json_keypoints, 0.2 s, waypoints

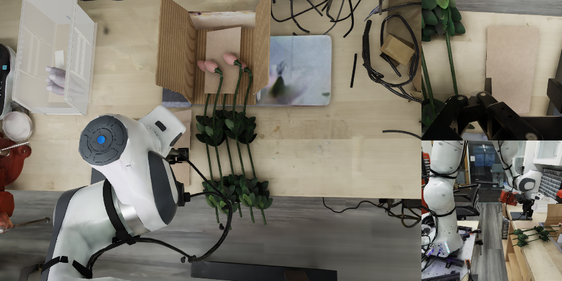R 521 216 85, -1 3 -100, -4 100 3, 67. Camera 469 -8 865, 12 15 -98, 2 -99 -15
{"arm": {"points": [522.0, 212.4, 205.4, 522.7, 172.3, 84.2, 519.5, 259.1, 86.7]}}

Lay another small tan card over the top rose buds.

{"arm": {"points": [537.6, 216.4, 162.3, 538.4, 162.8, 42.2, 537.1, 270.6, 42.4]}}
